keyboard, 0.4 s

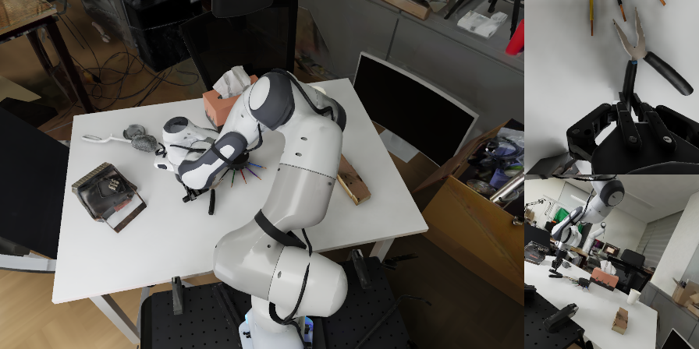R -242 1115 772, -2 100 1, 58 2 -81, 19. Camera 1146, 0 79 61, 100 0 0

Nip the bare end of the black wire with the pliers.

> x19
